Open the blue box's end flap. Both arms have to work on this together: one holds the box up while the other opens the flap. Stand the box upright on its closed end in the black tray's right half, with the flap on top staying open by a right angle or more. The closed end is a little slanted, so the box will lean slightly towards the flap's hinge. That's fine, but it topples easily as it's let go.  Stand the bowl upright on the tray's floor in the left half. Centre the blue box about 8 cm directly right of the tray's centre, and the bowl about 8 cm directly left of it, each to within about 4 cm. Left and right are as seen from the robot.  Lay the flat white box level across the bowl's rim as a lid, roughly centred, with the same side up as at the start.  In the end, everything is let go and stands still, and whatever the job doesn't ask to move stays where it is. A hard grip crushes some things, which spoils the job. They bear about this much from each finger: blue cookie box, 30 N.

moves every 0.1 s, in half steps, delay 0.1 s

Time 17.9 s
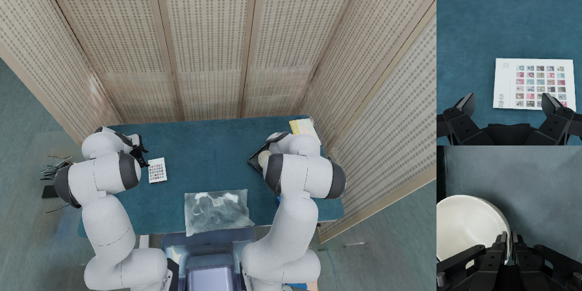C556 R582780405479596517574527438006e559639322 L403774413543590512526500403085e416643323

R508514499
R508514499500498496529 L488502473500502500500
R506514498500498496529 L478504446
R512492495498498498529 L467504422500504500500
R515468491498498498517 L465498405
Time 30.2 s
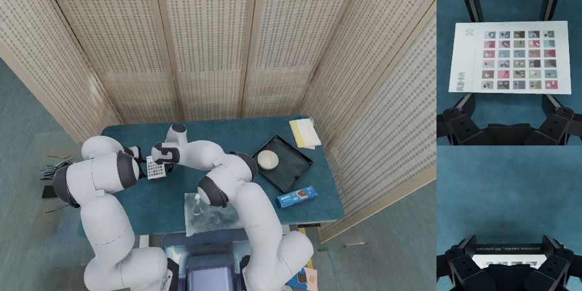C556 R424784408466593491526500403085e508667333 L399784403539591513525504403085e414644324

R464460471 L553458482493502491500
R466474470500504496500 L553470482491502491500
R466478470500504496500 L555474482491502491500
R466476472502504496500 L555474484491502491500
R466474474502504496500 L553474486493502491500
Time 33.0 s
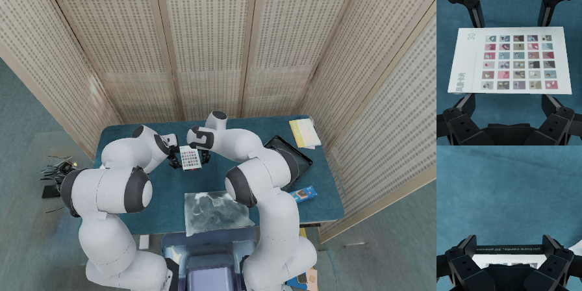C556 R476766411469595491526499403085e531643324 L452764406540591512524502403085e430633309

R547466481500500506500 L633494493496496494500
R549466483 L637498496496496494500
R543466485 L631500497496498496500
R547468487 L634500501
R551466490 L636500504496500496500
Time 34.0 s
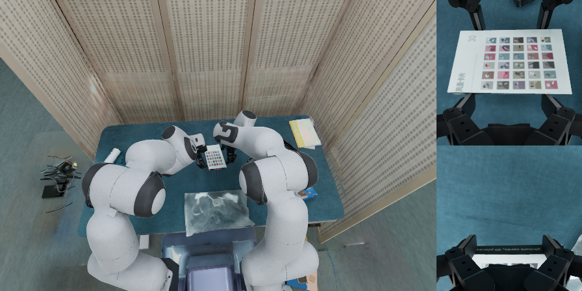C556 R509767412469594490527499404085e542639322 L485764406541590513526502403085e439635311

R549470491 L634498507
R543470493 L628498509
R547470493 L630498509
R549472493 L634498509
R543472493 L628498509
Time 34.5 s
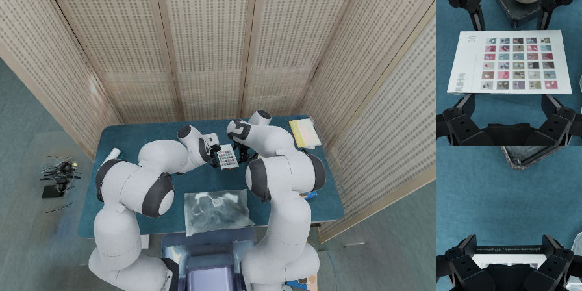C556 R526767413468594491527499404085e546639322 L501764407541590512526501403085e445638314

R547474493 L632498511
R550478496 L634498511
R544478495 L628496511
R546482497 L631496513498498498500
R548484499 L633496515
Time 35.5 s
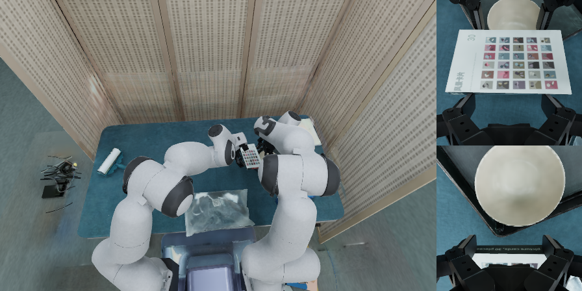C556 R559767414468594494526503403085e556639323 L535765408542590511525500403085e458647319

R544494505492498501500 L629494521
R538494503492498501500 L623494521
R516492503492498503500 L601492519500496498500
R506492502494498504500 L591492520
R496492500492498503500 L583490518
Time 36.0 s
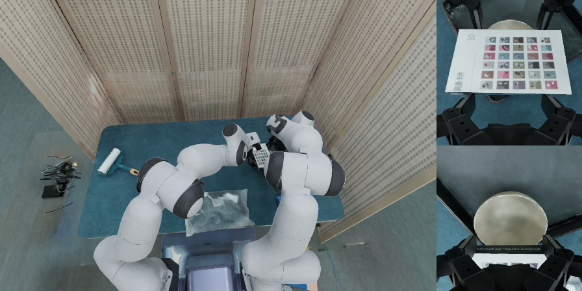C556 R574768415468595494526503403085e560642325 L550765409542590511525500403085e465653320

R492490499492498503500 L579488518
R490490497492498503500 L575486515
R486490497492498503500 L571486515
R482490495492498503500 L567486513
R478490494492498503500 L565486513
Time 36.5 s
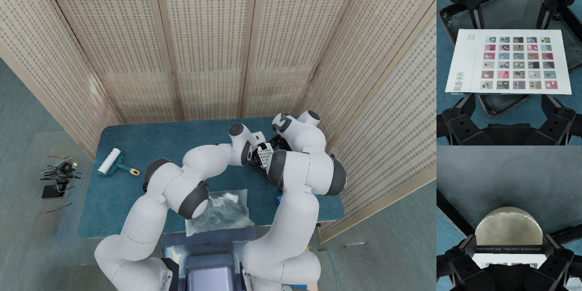C556 R581768416468595494526503403085e562643327 L556766410542590511525500403085e468657321

R478490494492498503500 L563486512
R478490494492498503500 L563486512
R474490494492498503500 L559486512
R468490494492498503500 L553486512
R462490493492498503500 L547486511
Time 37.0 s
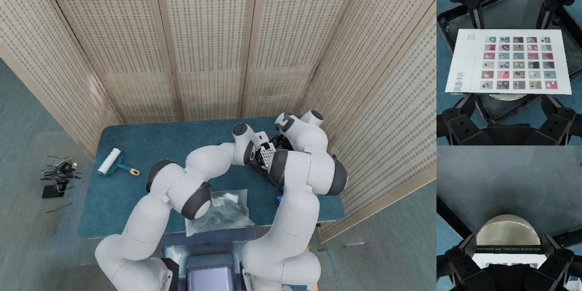C556 R584768417468595495526503403085e564644328 L560766410542590511525500403085e470659321

R459488491492498503500 L543484511
R457488491492498503500 L541484509
R457488491492498503500 L541484509
R457488491492498503500 L541484509
R457488491492498503500 L541484509
R457488491492498503500 L541484509
R456492493492498503500 L543490511
R458498493492498503500 L543498511
R458504495492498503500 L543508513
R458508497492498503500 L545514515
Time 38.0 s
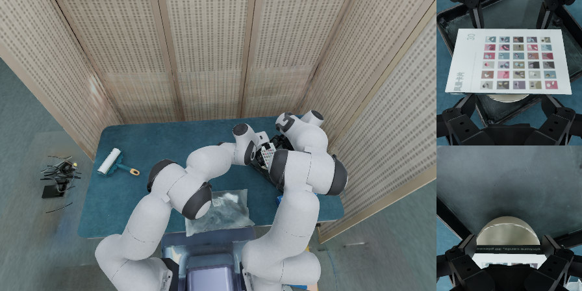C556 R585769417468595494526503403085e564645328 L560767410542590510525499403085e471660322

R458504497492498503500 L545508515
R458506497494498504500 L545506517
R458506497494498504500 L545502515502496498500
R458508497494498504500 L545500515504496496500
R458510497494498504500 L545500515504496496500
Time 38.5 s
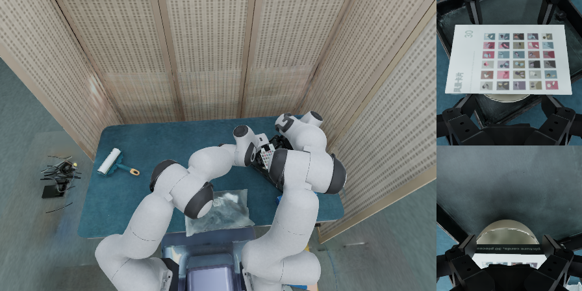C556 R585771417468595493526502404085e564646330 L560772410541591509525498403085e472662323

R456512497494500504500 L545498517504496496500
R458510497 L545494517504496496500
R458508499 L545490519506496494500
R456502499 L545486519506496494500
R456500499 L543482519506496494500
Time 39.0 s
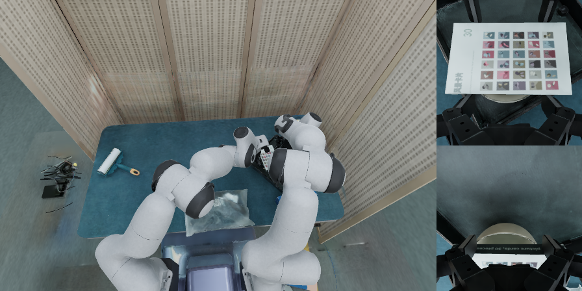C556 R585774417468595492527501404085e564647331 L560775410540591508525498403085e473664324

R456496499 L543478519506496494500
R456496499 L545478519506496494500
R456496499 L545476519506496494500
R456496499 L545478519506496494500
R456496499 L545478519506496494500
R456496499 L545478519506496494500
R466500500 L535482514506496494500
R474502500 L527486512506496494500
R482506499 L518492507506496494500
R490508499 L510496503506496494500
R494508500 L502496500504496494500
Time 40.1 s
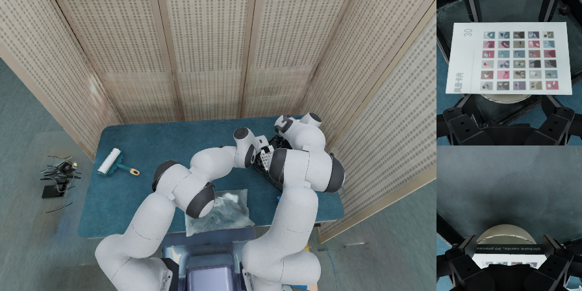C556 R585775417468595492527501404085e565648331 L560776410540591509525499403085e473664324

R500504502 L496494500504496496500
R508498507 L488488501
R513492511 L480484499
R525480516 L470470496
R537468519 L459456491
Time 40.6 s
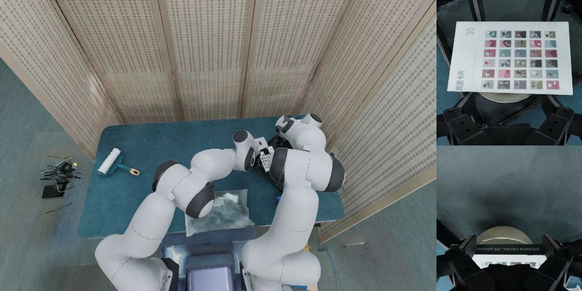C556 R586776416467594490527500404085e566649332 L560777410541591512527500404085e472664324

R547440521 L451426485
R552416524 L445398478
R552416500 L440390468495502488460
R550422473500498496500 L435394455490504475460
R553422426 L412386438481506453460
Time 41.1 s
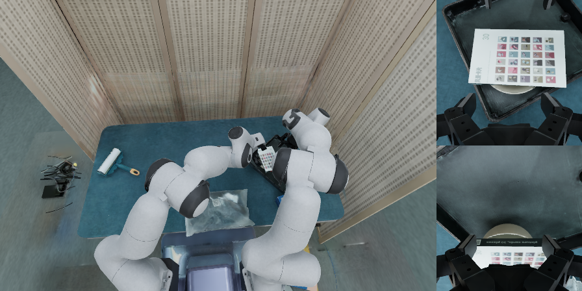C556 R591767419464593491527501404085e568648330 L556767411545588514529500404075e466657322

R556418390498496498500 L389378426476506436460
R560424360 L375376421475506428470
R559432344496498500500 L371378419477506428482
R560452336 L378388417479506430500
R556470336498498500500 L388398416479506430500
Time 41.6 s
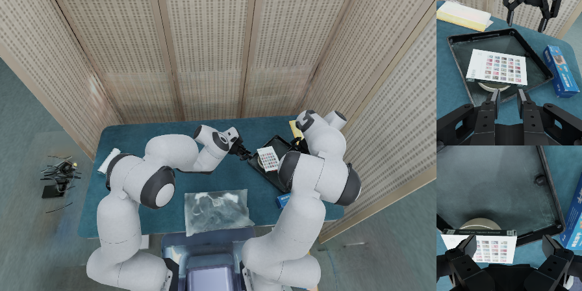C556 R601757402462592489529501404085e569640320 L540747404579561502523474406023e443643322

R554498337498498500500 L394402414479506428500
R551518341498496500500 L396404414479504426500
R551540349 L396404416479504424500
R552556357498498498500 L393404418477502422500
R537540398 L422430434484502445500
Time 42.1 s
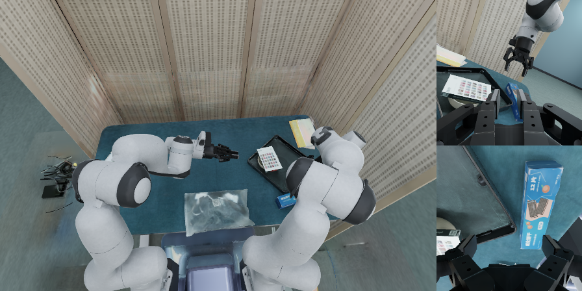C556 R610760375457590488531502405085e571634310 L522730393599515495503454411023e427638317

R524520438498498494500 L453456453492500469500
R516500473499498490500 L482478469497502490500
R511490493499498490500 L500482476
R510488497499498490500 L502482476
R510488497499500490500 L502484478
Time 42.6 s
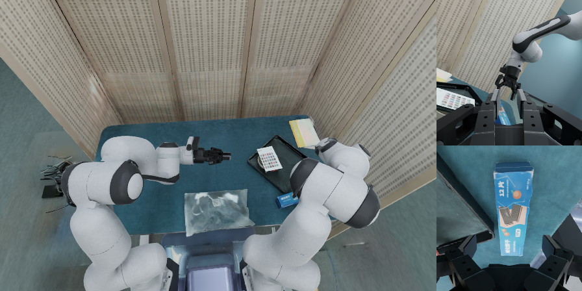C556 R613766365456589487531502405085e573634308 L514725389600497495495450414023e422637317

R508488497499500490500 L499486482
R504488496498502494500 L497490484
R500492494 L497494488
R498496494 L497498492
R500502494 L496500496
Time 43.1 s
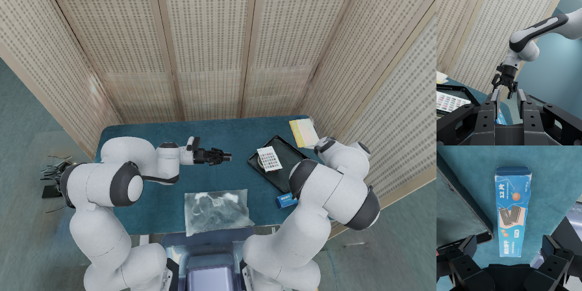C556 R614764365460590486533500405085e572633307 L514723386600497494493451413023e423636315

R500504496
R500504500 L498502504
L498502506
R502502504 L498502506
R502502502 L498502506
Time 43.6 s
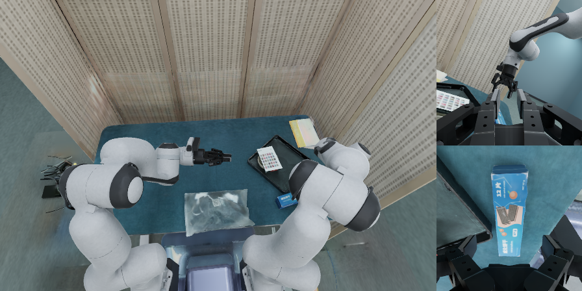C556 R614764364459590486532500405085e572633307 L514723385600497494493450414023e423636314

R502502502 L498502506
R502502502 L500502506
R502502502 L500502504
R502502502 L500502504
R502502502 L502502504
R502502502 L502502504
R502502502
R502502502
R502502502
R498532500500500500479
R492560497500500500479
R490566495500500500481
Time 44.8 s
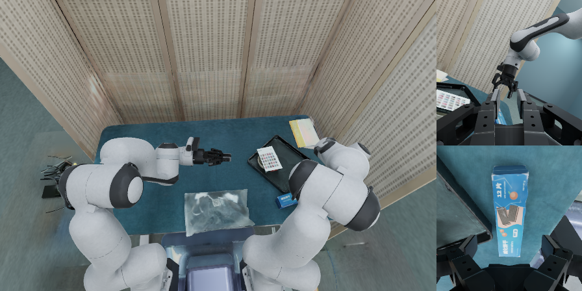C556 R614765364460591486532500405076e572633307 L514723386600497494493450414023e423636314

R478576492
R470572496
R468564498504500504500
R472546500506500504500
R476538500506500504500
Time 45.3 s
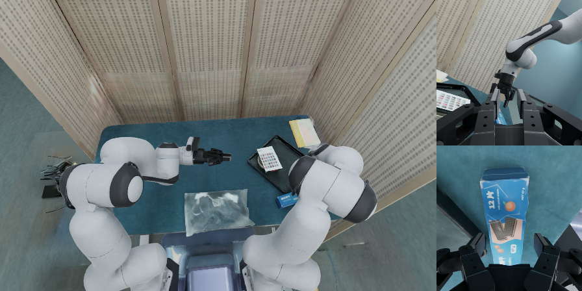C556 R612776362461591485531497405064e573636312 L514723386600497494493450414023e423636315

R478532502506498504500
R480530503506498504500
R480530503506498504500
R480530503506498504500
R482528503506498504500
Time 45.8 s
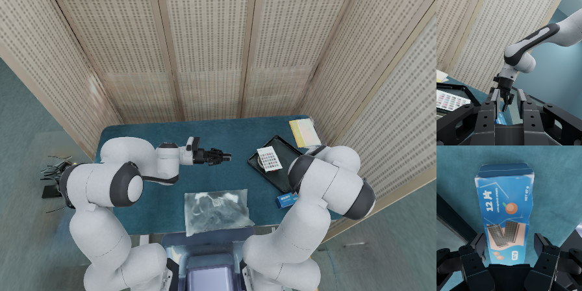C556 R609780362461591485531497405064e574637314 L514723386600497494493450414023e423636315

R482528501506498504500
R484526503506498504500
R484522503506500504500
R486518503506500504500
R488514503506498504500
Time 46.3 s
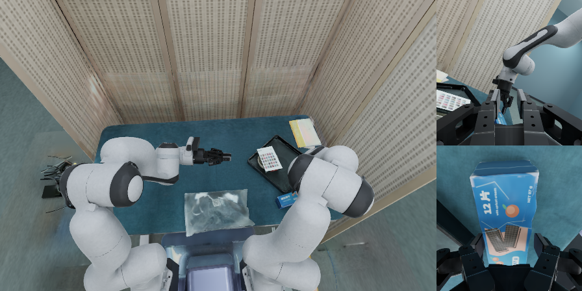C556 R608783362461591485531497405064e574638315 L514723386600497494493450414023e423636315

R488512503506498504500
R490510505506498504500
R490510505506498504500
R492510503
R494508500
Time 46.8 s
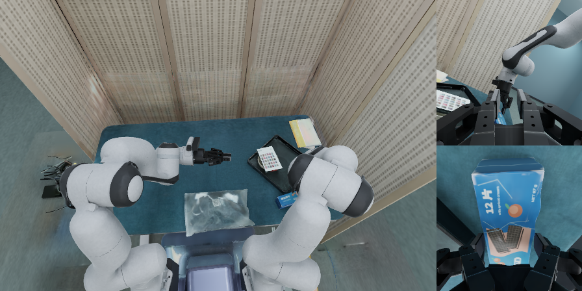C556 R607784362460591486531499405064e574638316 L514723386600497494493450414023e423636315

R498504500
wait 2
R502496500
R502496500
R502496500
hold
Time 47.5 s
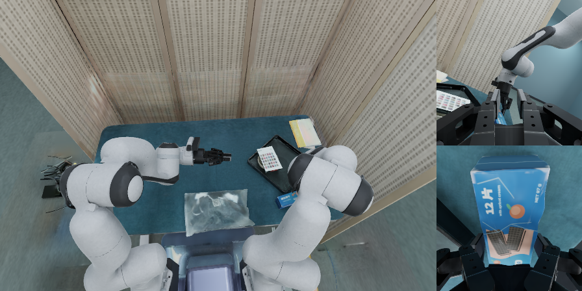C556 R607785362460591486532500405064e574639316 L514723386600497494493450414023e423636315

hold
hold
R500496502
R500496502
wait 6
R498498498500500500483
R498498498500500500483
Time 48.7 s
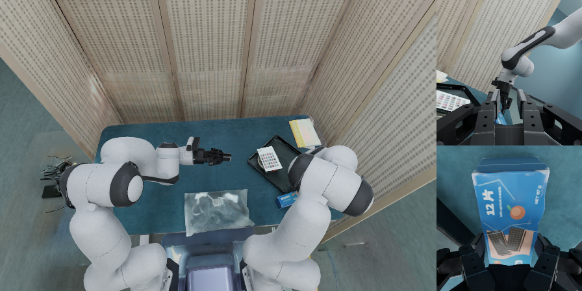C556 R607785362460591487532500405064e575639316 L514723386600497494493450414023e423636315

R498498498500500500484
hold
hold
hold
hold
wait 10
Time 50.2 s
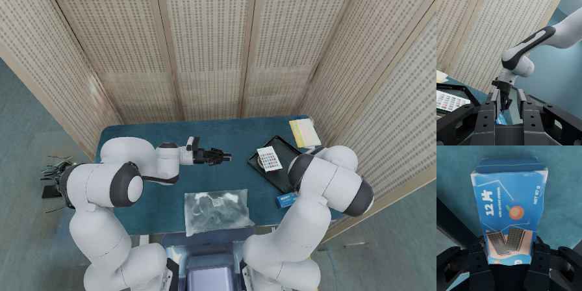C556 R607785362460591487532500405048e574638315 L514723386600497494493450414023e423636315

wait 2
R502478498
R502456494502498498500
R501418488506492498500
R500384478508486497500
R485374483515474493500
R469376490523464490500
R446400502531450488500
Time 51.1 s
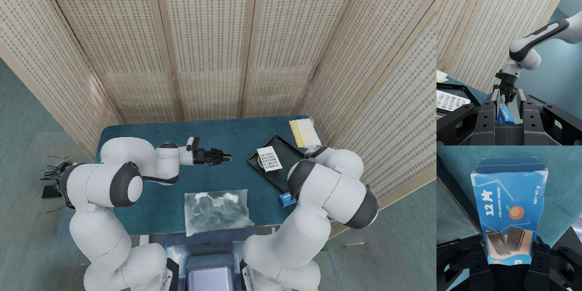C556 R607771362463592489539505408048e570632305 L514723386600497494493450414023e423636315

R427422513535438486500
R414444526541428483500
R409456536546424479500
R409460540550420477500
R409458540550420477500
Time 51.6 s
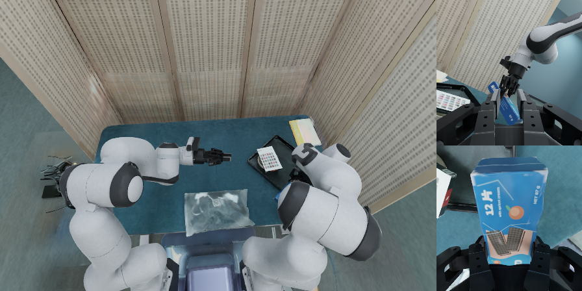C556 R593757366473596500573520435048e560625287 L514723386600497494493450414023e423636315

R409454542552420480500
R407450546553420482500
R404450547553420482500
R402448547553420482500
R402450549553422482500 L512500507
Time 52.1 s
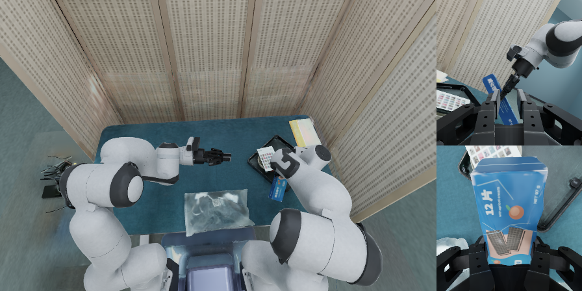C556 R577750375481596519597521488048e554623273 L514723386600497494493450414023e423636315

R402448549553422484500 L523500514500498498500
R404450549553420484500 L548502527
R406450550551420484500 L571502541
R435462536537444489500 L590500556500496496500
R462476521522470496500 L600500567499496492500
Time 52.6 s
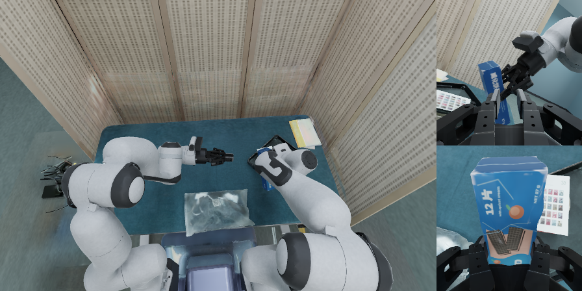C556 R559742383477589539590505543048e557624265 L518723386600500493494451413023e424636315

R485486511510488499500 L578504560497496490500
R499490508506496500500 L552508552495496488500
R501492508 L527512544493494489500
R501492508 L513510539493492489500
R499492508 L512508533495494492500
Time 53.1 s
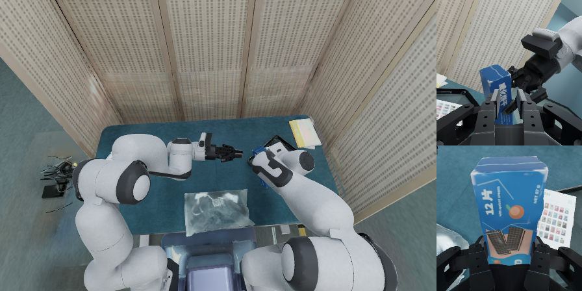C556 R556740384475587542586500551048e559624264 L528723390600500492493453412023e427639319

R498494506 L512504531495494492500
R496496506 L510504527495494492500
R498498504 L511506519496496494500
L507508509
L506504502
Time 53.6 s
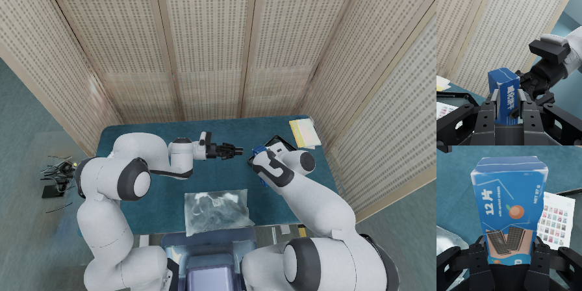C556 R555739385474587543586500551048e560625263 L529724394600496495494451413023e426641322

hold
L500496496
L498496496
L496496496
L496498496
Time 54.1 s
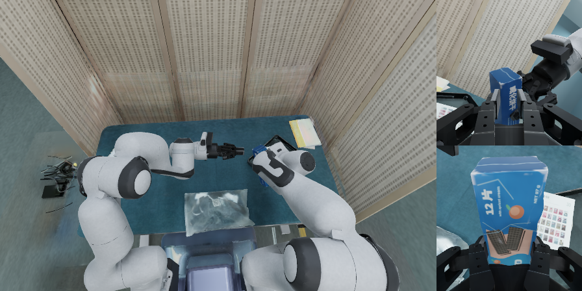C556 R555739385474587543586500551048e560625263 L530724395600495495493450414023e426643324

L496498496
L496498496
L496498496
L496498496
L496496496
L496498496
L496498496
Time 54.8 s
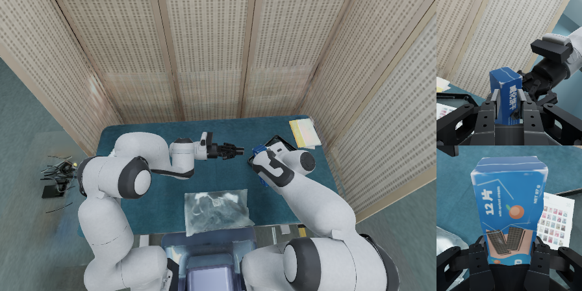C556 R555739385474587543586500551048e560625263 L530724395600495495494451413023e426643324

L496500494
L496500494
L496502494
hold
hold
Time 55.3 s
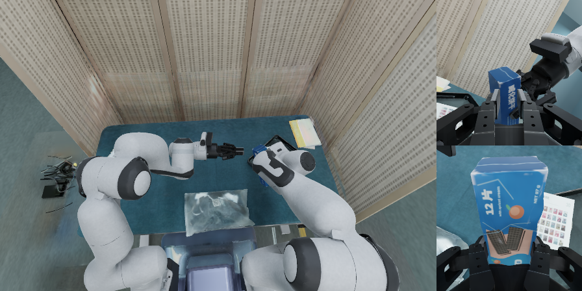C556 R555739385474587543586500551048e560625263 L529724394600496495494451413023e426642323

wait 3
L515502509
L529506518498502500500
L542504523
L550504528
L552504530
L548506529
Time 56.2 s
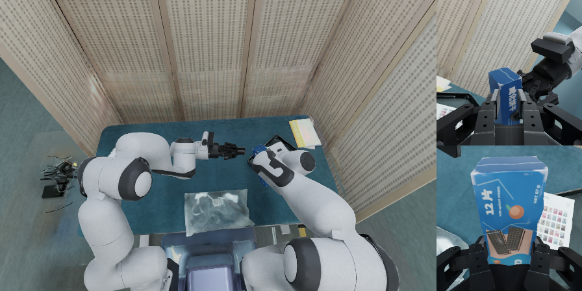C556 R555739385474587543586500551048e560625263 L532723395600497495495452413023e427642323

L540510531
L536514531
L534514532494502496500
L534514532494502496500
L534514530
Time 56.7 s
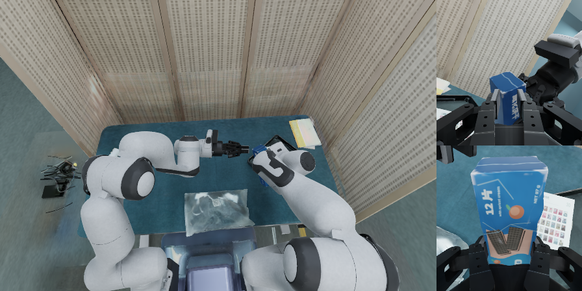C556 R556739385474587543586500551048e560625263 L536723397600498495495452413023e429643324

L532514526
L528514524
L523514522
L521514519
L519514519
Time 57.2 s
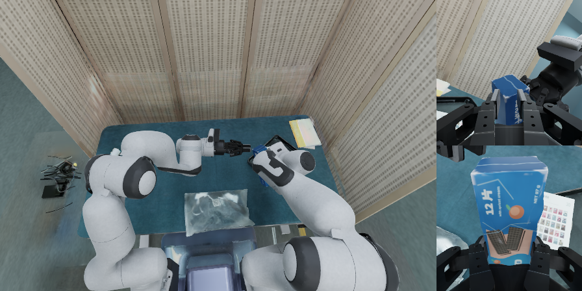C556 R556739385475587543586500551048e560624264 L538723398600497495494451413023e429644326

L519514517
L517514515
L513514511
L508510507
L502506502
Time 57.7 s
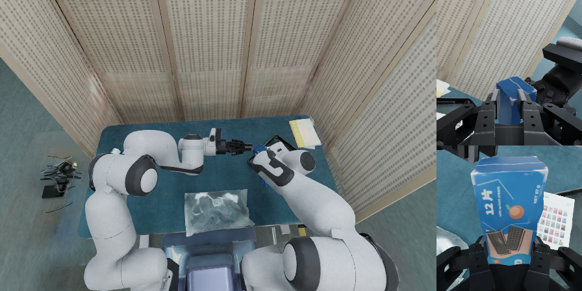C556 R556739385475587543586500551048e560624264 L540724400600496495494450414023e430647328

hold
R496498500 L496498494
R496498500 L494496494
R496498500 L494496494
R496498500 L494498494
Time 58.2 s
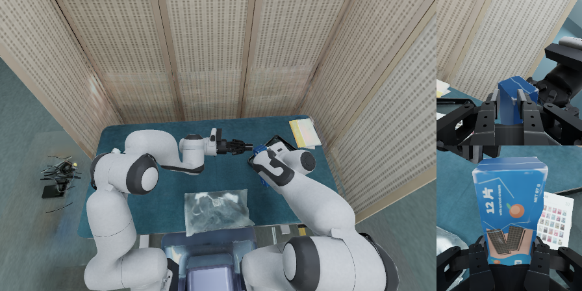C556 R556739385475587543586500551048e560624264 L541725401600495495493450414023e430648330

R496498500 L494498494
R496498500 L496496494
R496498500 L496496494
R496498500 L496496496
R496498500 L496496496
L496496496
L496498494
L498498494
L498500494
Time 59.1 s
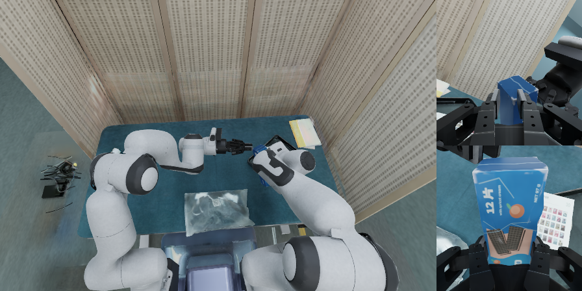C556 R556739386475587543586500551048e560624264 L540725401600496494493450414023e430648329

L498500496
hold
hold
hold
hold
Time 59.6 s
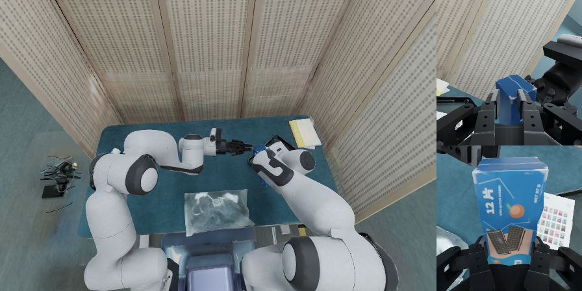C556 R555739385475587543586500552048e559624264 L540724400600496494493450414023e430647329

hold
L504498504
L508498507
L508498507
L508498507
L508498507
L508500507
L505500508
L505500508
L505500508
L506500506
L506502506
L504504504
L504504504
L502504504
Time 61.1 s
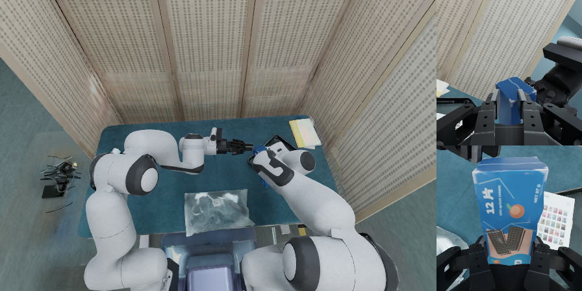C556 R556739385475587543586500551048e560624264 L541724401600496494493450414023e430647329

L502504504
L502498506
L501492508
L499482512
L497472514
L495462510
R496500500 L496454506
R496502498 L496448496
R496502498 L499440486
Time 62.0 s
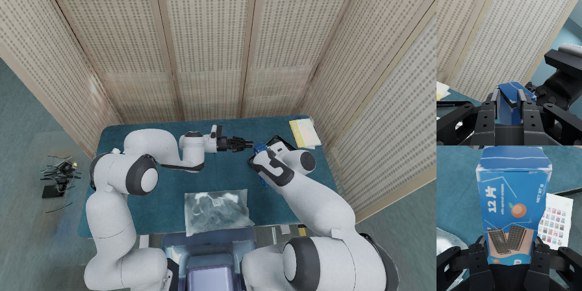C556 R556739386475587543586500551048e560624264 L541721403600496495493449414023e430647328

R496502498 L504438474
L507440462
R508498501 L507450450
R508498501 L508460440
R508498501 L509470432
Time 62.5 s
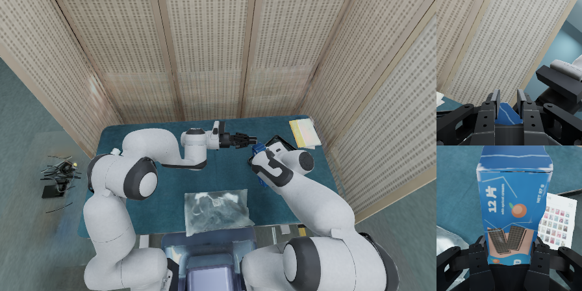C556 R554739385474587543586500552048e560624264 L545711401600494494492450414023e431643324

R508498501 L509476430502498506500
R508500501 L504482436502498506500
R508500501 L498486444504498506500
R506500500 L483492455504498506500
L468496464504498506500
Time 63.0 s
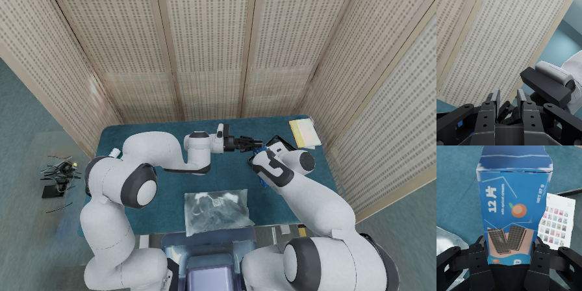C556 R555739385474587543586500551048e560625264 L549707394600494494492449415023e432639319

L448500466504498506500
L432500465504498504500
L436500469
L448496470
L462494471
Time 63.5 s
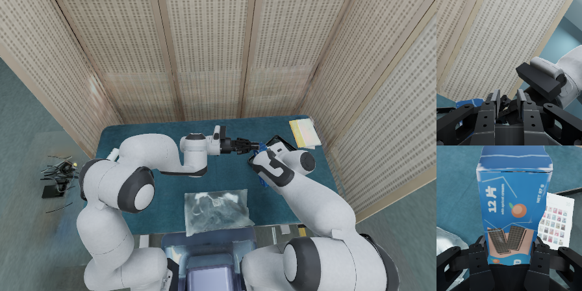C556 R556739385475587543586500551048e560625264 L544708391600496495494448415023e432636315

L474494472
L478492474
L479494479
L483496485
L489498491
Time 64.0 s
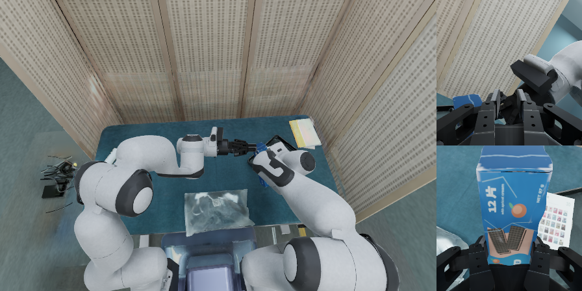C556 R556739385474587543586500551048e560625264 L541707389600496495493449414023e431635312

L496500498
hold
L506500504
L506500504
L506500504
L506502504
L506502504
L506502504
L506502504
L506502504
L506502504
L506502504
L506502504
L504502504
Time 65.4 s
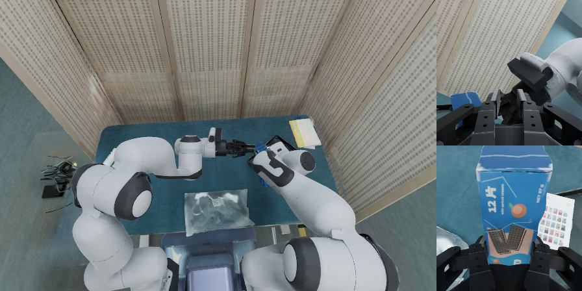C556 R556739385474587543586500551048e560625264 L540707387600496495494450414023e431633310

L504502504
L502500504
hold
hold
hold
